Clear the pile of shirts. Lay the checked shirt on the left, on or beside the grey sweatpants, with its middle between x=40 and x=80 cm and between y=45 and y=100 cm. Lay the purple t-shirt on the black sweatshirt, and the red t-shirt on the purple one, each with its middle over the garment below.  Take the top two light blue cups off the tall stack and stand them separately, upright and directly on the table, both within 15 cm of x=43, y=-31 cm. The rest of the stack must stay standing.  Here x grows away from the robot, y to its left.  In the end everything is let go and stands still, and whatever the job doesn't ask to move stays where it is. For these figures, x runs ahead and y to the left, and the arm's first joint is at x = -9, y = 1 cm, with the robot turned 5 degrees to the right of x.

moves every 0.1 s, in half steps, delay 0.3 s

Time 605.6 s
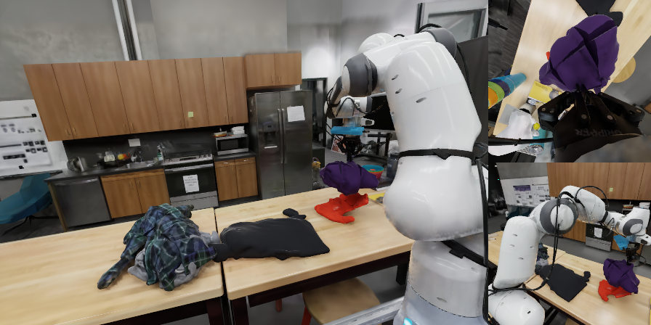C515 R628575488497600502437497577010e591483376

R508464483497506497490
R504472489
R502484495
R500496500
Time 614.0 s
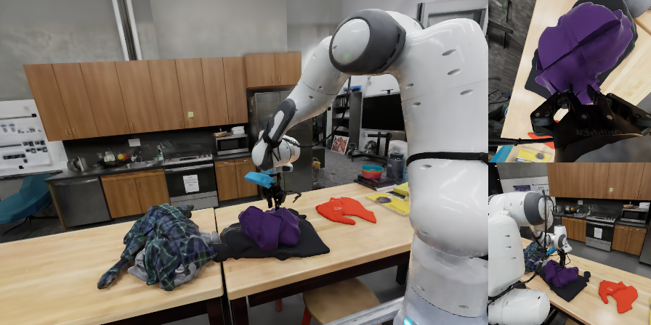C515 R523608443500600500439500579040e570476358

hold
hold
hold
hold
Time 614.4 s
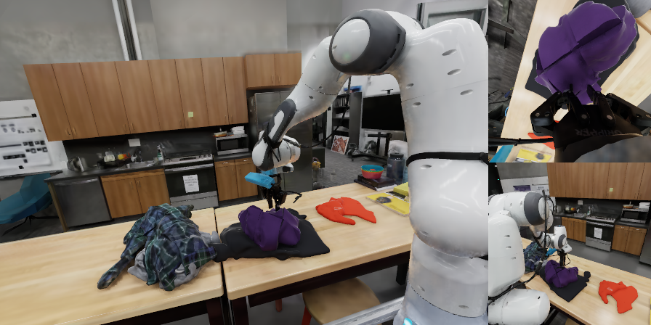C515 R523608442500600500439500579040e570476358

hold
hold
hold
hold
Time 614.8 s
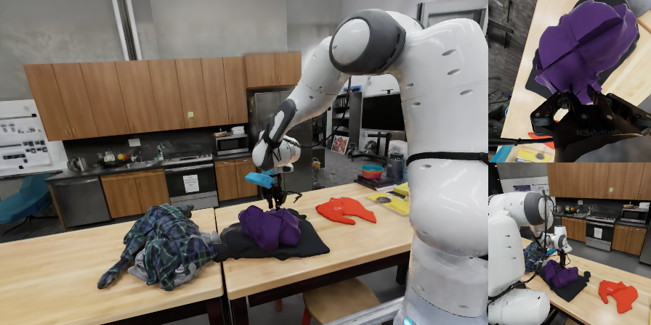C515 R523608442500600500439500579040e571476358

hold
hold
hold
hold
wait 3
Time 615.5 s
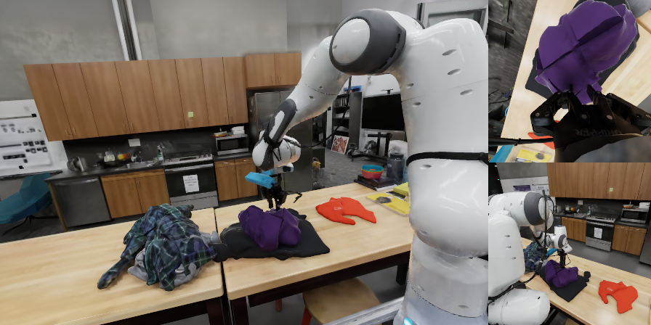C515 R523608443500600500439500579040e571476358

hold
hold
hold
hold
